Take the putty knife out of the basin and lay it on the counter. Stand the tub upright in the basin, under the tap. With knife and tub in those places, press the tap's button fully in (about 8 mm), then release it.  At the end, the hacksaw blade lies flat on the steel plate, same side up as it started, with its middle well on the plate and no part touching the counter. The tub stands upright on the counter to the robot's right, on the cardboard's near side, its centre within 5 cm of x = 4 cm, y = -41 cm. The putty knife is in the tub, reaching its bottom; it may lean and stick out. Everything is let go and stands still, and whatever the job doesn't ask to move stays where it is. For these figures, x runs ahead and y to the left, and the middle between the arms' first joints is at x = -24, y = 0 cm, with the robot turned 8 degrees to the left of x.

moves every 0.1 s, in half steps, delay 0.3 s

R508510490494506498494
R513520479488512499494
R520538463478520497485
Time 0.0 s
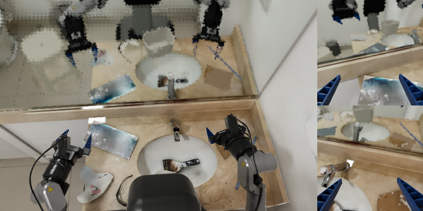C562 R565763368470557577594501535101e583752256 L412763357519526595598501480101e427759234

R528550453470526495488e525486487
R531560442466530496478e535480488
R541568432462532492484
R545572428464536496476
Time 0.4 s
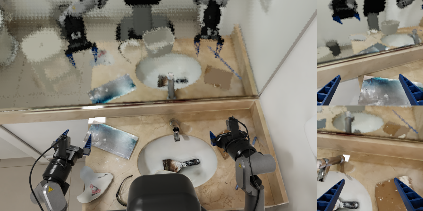C562 R569769363480566572597503524088e583752255 L412763357519526595598501480101e427759234

R551572428468540498484e535476482
R554578423474542499479e540472460
R568580421480540497486
R564580423486540501484
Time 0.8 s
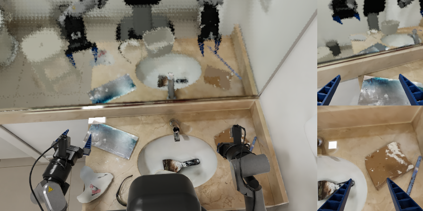C562 R578782349499583556600503497060e587750252 L412763357519526595598501480101e427759234

R563580425490540502491e497490436
R553574437494530502493e505484444
R545570446494520500500
R530552463498514500500
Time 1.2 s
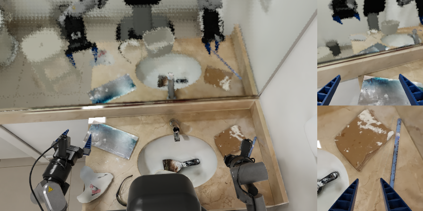C562 R591798335514589544595501469037e589748243 L412763357519526595598501480101e427759234

R517536473498510500500
R507518486e510490492
R502508494e514490497
hold
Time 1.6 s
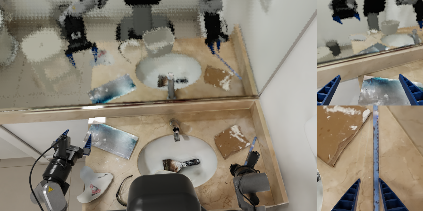C562 R599809326519589540590500456033e589746235 L412763357519526595598501480101e427759234

hold
hold
hold
hold
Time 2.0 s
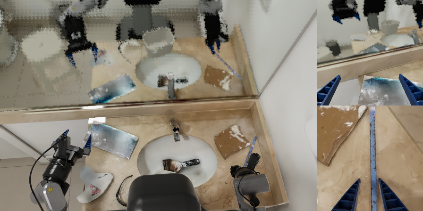C562 R599811325520590540589500455033e590745234 L412763357519526595598501480101e427759234

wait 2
R504500498
R508502496
R512506495
R508510498
R504512500e512492499
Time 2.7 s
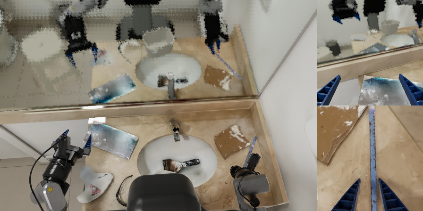C562 R599811325519590539589500455033e590745234 L412763357519526595598501480101e427759234

R502514500e512492501
R502516498
R500514498
R500510500
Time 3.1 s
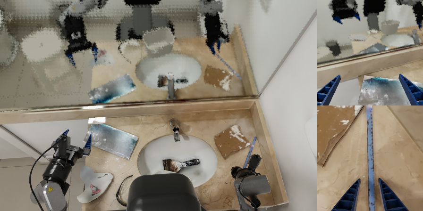C562 R601813325520590540589501455033e591744234 L412763357519526595598501480101e427759234

R498508500
R498508502
R498508502
R496508500
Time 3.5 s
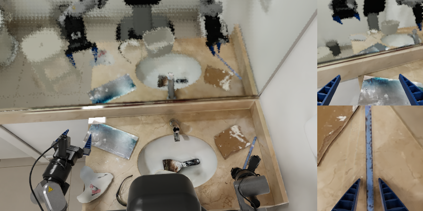C562 R601815324520590539589500455033e592744234 L412763357519526595598501480101e427759234

R496506496
R496502496
R496502496
R496504496
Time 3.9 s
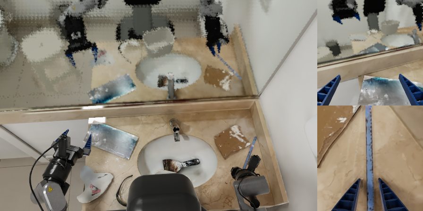C562 R601816325520589540589500455033e591744234 L412763357519526595598501480101e427759234

R496506498
R496506498
R498506496
R498506496
R498504496
R498502496
R498502496500502502468
R498504496500502502468
R498504496498500500481
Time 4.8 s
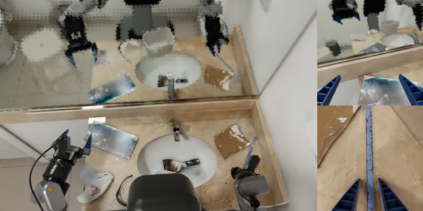C562 R601816325520589540589500455032e591744234 L412763357519526595598501480101e427759234

R496504498498500500489
R496504498498500500488
R496504498500500502489
R496504498
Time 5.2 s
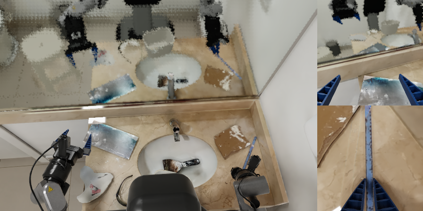C562 R601816325520589540589500454012e591744234 L412763357519526595598501480101e427759234

R498504496
R498504496
R498502496
R500500500
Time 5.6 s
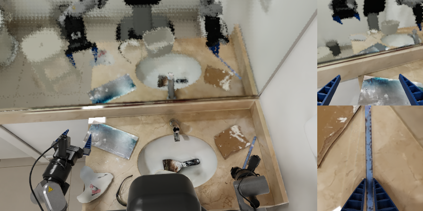C562 R601816325520589540589501455013e591744234 L412763357519526595598501480101e427759234

hold
hold
hold
hold
hold
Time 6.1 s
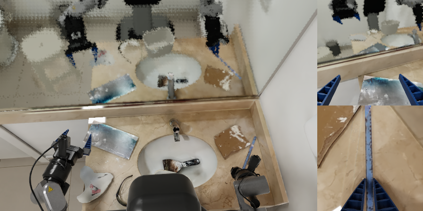C562 R601816325520590540589501454013e591744234 L412763357519526595598501480101e427759234

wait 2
R497478512
R493454526
R492446536504492498490
R492454534506486498490
R491472522502470498490e540466508
R491480518502458498490e548456504
R490488510500448496490
